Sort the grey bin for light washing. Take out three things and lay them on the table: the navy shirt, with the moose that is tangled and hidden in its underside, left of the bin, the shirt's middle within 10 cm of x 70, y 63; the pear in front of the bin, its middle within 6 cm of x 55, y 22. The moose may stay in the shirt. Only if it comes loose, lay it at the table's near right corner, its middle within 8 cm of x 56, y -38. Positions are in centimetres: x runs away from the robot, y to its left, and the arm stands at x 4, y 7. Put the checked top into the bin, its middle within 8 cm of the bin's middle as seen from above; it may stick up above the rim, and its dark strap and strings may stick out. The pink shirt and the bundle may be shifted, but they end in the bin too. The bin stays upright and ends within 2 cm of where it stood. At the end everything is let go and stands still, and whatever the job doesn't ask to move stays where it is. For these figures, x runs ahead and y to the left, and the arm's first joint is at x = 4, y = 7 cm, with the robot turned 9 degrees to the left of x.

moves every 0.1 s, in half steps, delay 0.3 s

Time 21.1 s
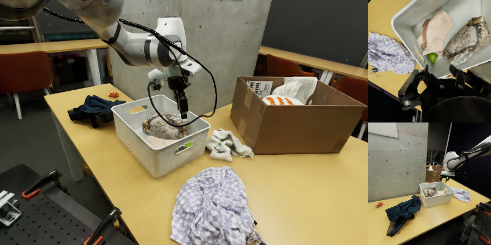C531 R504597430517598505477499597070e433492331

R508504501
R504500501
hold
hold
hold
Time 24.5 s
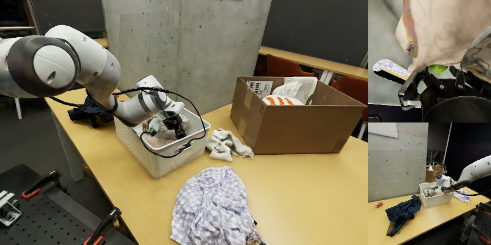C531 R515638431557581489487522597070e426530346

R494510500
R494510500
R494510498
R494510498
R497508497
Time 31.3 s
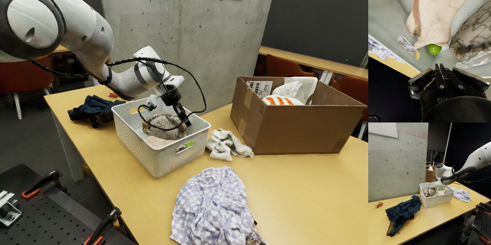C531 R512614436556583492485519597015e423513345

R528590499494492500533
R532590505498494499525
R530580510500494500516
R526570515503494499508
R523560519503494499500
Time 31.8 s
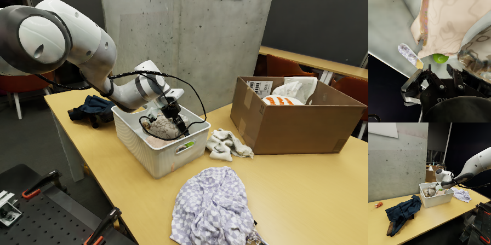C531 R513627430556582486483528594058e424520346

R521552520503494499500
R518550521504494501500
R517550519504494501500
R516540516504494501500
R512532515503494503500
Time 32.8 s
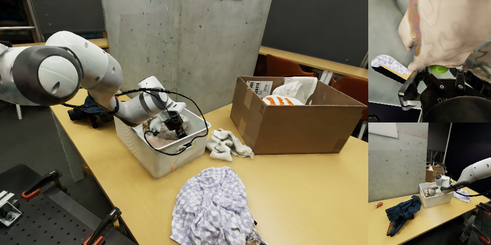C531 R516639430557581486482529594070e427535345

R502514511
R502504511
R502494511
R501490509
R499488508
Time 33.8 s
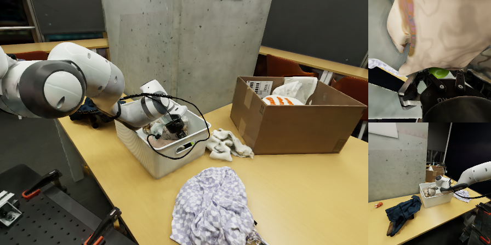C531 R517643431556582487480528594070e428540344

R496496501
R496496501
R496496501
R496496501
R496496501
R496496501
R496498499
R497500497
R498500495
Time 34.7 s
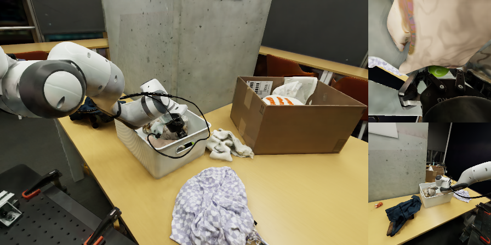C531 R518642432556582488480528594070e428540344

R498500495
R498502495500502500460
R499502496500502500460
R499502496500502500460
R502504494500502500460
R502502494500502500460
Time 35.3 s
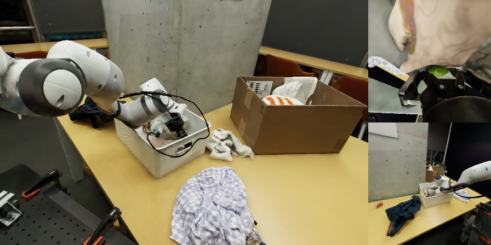C531 R517642432556582488479528594067e428539344

R502502494500502500460
R503502497
R503502497
hold
hold
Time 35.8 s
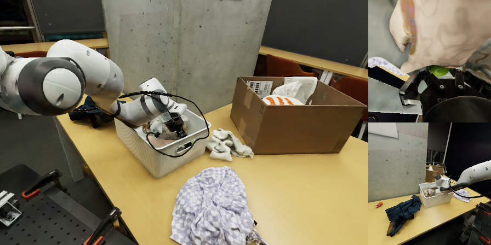C531 R517642432556582488480528594066e428539344

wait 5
R500486500
R499468502
R497448503
R496428505
R492416506
R485410507
R478396509
R471386509
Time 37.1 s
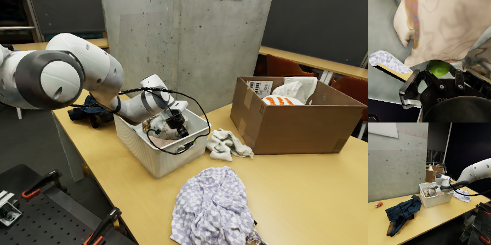C531 R518637432556582488481527594066e427534345

R459362507
R449344506
R431340491496494501490
R417342477496494501490
R387380446496494501490
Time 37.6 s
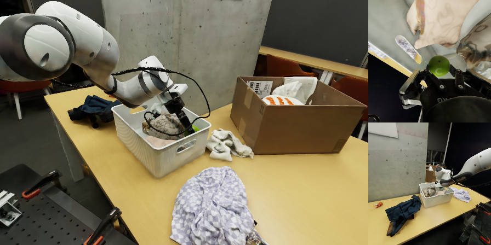C531 R515618435556582488482526595066e425519345

R366414422494494500490
R353450400494496498490
R345474391497496497490
R347484392501494496490
R349484393503494497490
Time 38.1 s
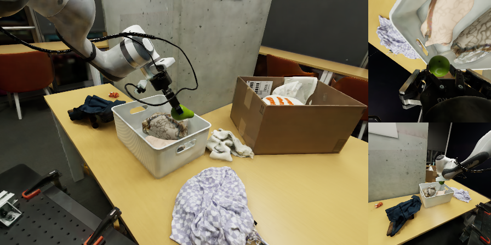C531 R499596432555583487482527595066e415495341

R352482396503494497490
R354478401505492498490
R357482406506492496490
R359488411508492496490
R378526424508492496490
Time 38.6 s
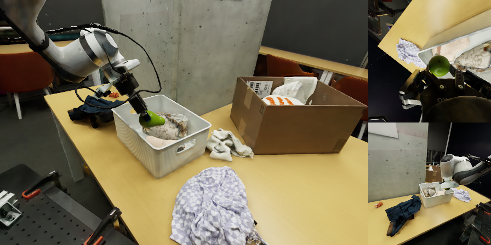C531 R470596413554582484483530594065e402475331

R394562438509492499490
R434606464509492499490
R466636488507494498490
R490654509507494498490
R502670526505494498490
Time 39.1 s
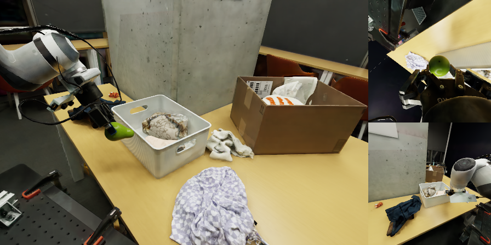C531 R445602395555582484482530594065e394466323

R507658534506492496490
R513644543506492496490
R515608548508492496490
R514576551508492496490
R512552551508492496490
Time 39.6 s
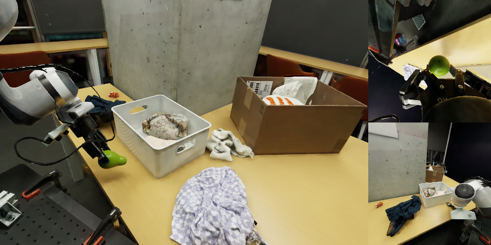C531 R441628389554582483483530594065e392477334

R511538548508490496490
R508526545508490496490
R507518541508490496490
R507512541507490498490
R507508541507490498490
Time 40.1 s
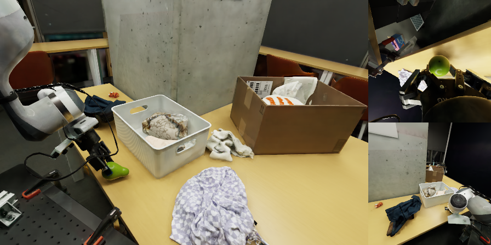C531 R441641390555582483484530594065e392487342

R506508538507492498490
R506508538507492498490
R507508530505492498490
R504508520503494497490
R501506511
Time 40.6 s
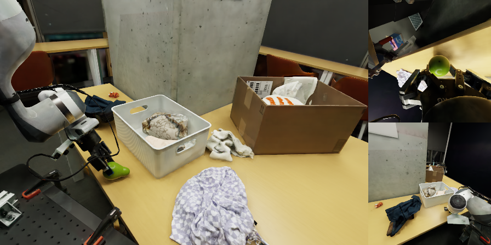C531 R442641391555582485482529594065e392488343

R499502504
hold
hold
hold
hold
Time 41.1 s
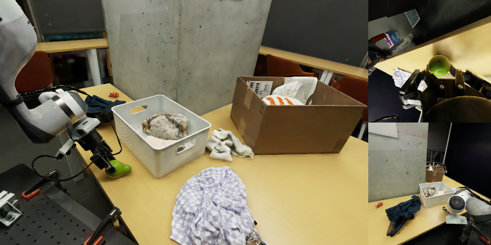C531 R442643395557582488480527594065e391490344

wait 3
R501498498499502502523
R499498497499502502523
R499498497499502502523
R499498497499502502517
R499498497499502502509
hold
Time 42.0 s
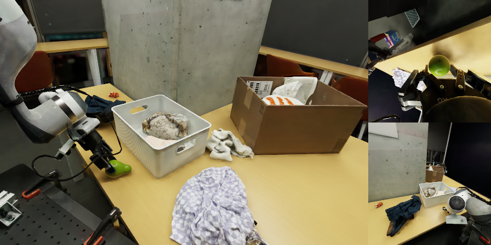C531 R442643395557582488480527594076e391490344

hold
hold
R496498499
R496498499
R496498499
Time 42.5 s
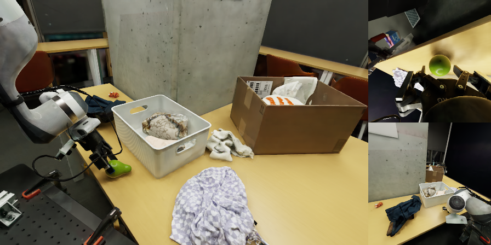C531 R443643395557582488480527594089e392490344

hold
hold
hold
hold
hold
R492482499
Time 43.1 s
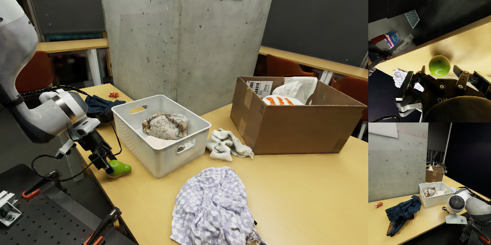C531 R442643395556582488481527594089e392490344

R483466500
R482420498499496502500
R484380490499494504500
R505342479500490513500
R524318466501486522500
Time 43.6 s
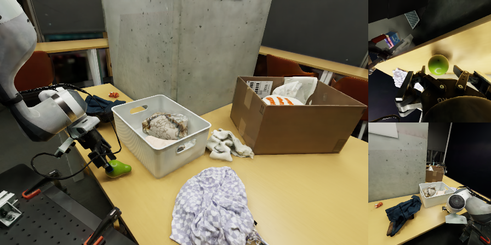C531 R441641396555582488480527594089e392488342

R556314449503482528500
R579322436504480531500
R607360429502468532500
R623400426497458533500
R587446445498464523500
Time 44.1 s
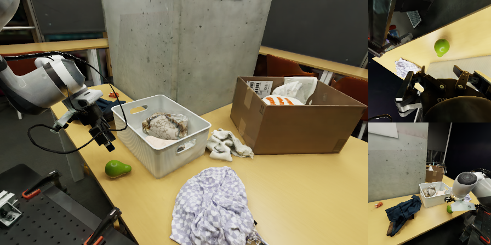C531 R446614395548587492470524592089e397470326

R597484451497460520500
R605510458495456520500
R583518474497466516500
R607522472497464516500
R575522490499474510500
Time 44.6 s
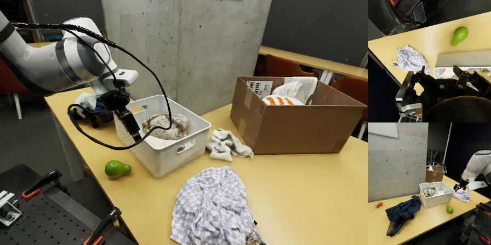C531 R469596383533594499447519583089e408458307

R603528489497466514500
R633532483497460516500
R666536473495452520500
R691538462493450521500
R695542462490448522500
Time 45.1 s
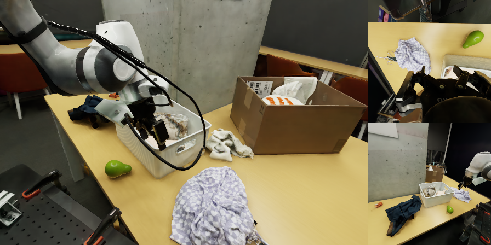C531 R485597375523597503429515569089e417459303

R684542471491450525500
R672544479492452523500
R642542494495460520500
R616542502497470516500
R574538513498482512500
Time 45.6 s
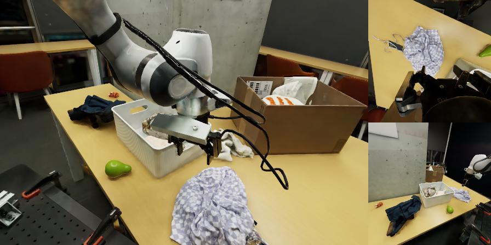C531 R517599363509600503410507542089e434467300

R545532518499492508500
R523528519
R514522515
R511520510
R510520508
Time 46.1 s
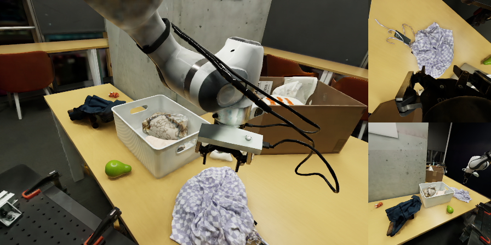C531 R533602360501600502404501527089e447478300

R511518506
R507514505
R506508502
R502502501
hold
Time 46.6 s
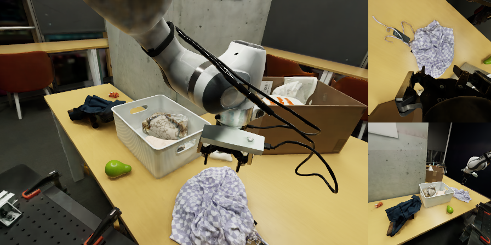C531 R534604362500600502404499526089e448480301

R498496499
R496496499
R497496497
R497498497
R498498495
R498496495
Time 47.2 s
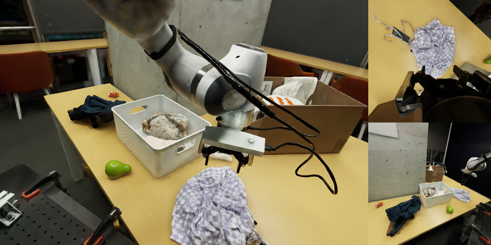C531 R535605363500600502404499526089e449482301

R498496495
R497496497
R497496497
R496496499
R496496499
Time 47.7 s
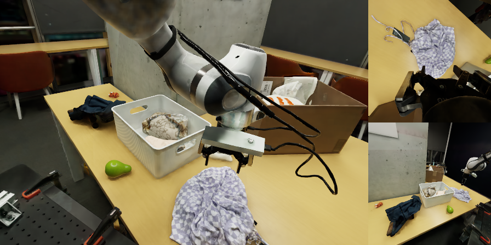C531 R535605362500600502404499527089e449482301

R497498497
R497500497
R497500497
R497500497
hold
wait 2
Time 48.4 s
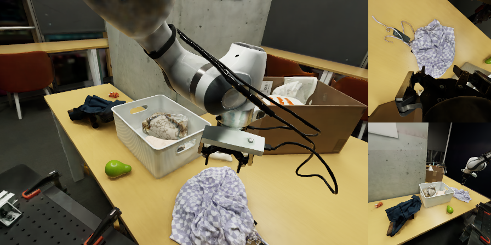C531 R535605362500600502404499527089e449481301

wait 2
R502518505501496498500
R503534510501492498500
R507570522501486498500
R514600532501478498500
R520632539501472496500
R531648540501470496500
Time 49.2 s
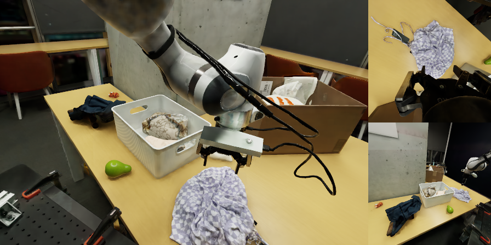C531 R533606362499600501404499527089e449482302

R536654536502476494500
R538652532502484494500
R538630526500488494500
R535608521500490494500
R534586518500492494500
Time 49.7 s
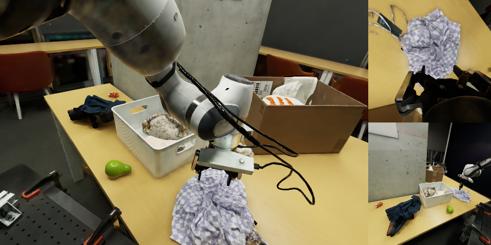C531 R531626366498600501401497516089e455493306

R533570516500492494500
R531562513500492494500
R530560512503492492500
R528548512503492492500
R526538509502494494500
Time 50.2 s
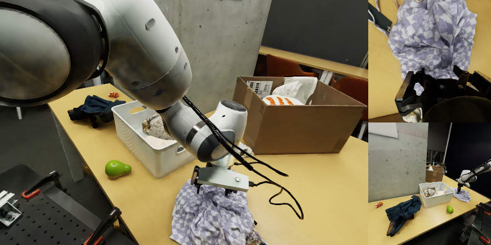C531 R532642367497600501401497514089e459505309

R525528509500494494500
R525520509500494494500
R521518507500494494500
R520520509500494494500
R516520508501494496500
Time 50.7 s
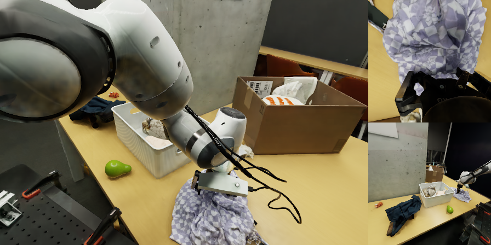C531 R533646367498600501401498514089e460509310

R511516506
R507510505
R503502503
hold
R499494502
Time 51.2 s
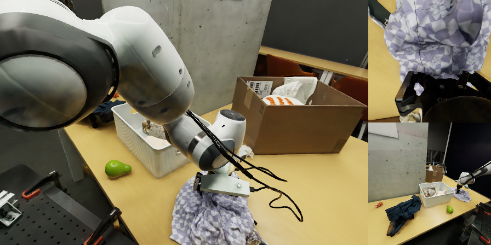C531 R536648368500600501401500512089e460512310

R496494499
R496496499
R494496498
R494496498
R494496498
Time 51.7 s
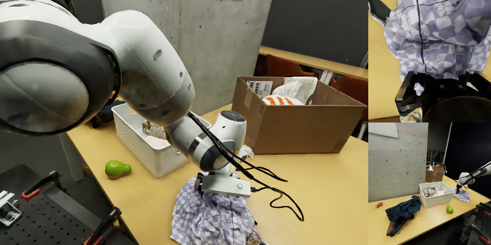C531 R537649369501600501401500511089e461513310

R495496496
R495496496
R495498496
R495498496
R495498496
R495498496
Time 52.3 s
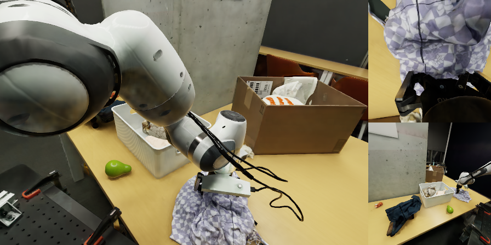C531 R537649369500600502401500511089e461513310

R497496497
R497496497
R498496499
hold
hold
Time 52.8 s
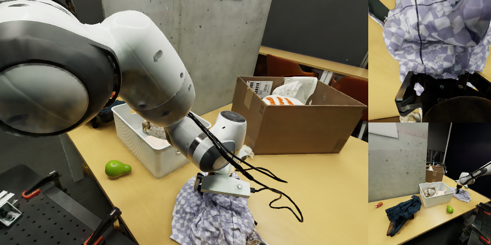C531 R536649369500600502401500511089e461513310

hold
hold
hold
hold
hold
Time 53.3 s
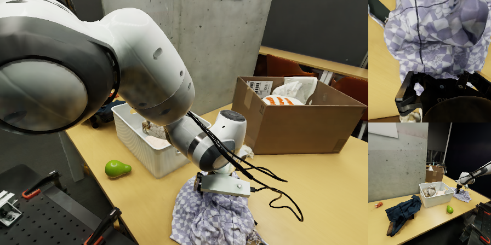C531 R536648369500600502401500511089e461512310

hold
R500500500498500499460
R500500500498500499460
R500500500498500499460
R500500500498500499460
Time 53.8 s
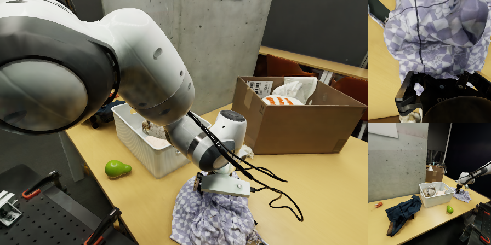C531 R536648369500600502401500511088e461512310

R500500500500500500460
R500500500500500500460
R500502500500500500460
R500502500500500500460
R500502500500500500460
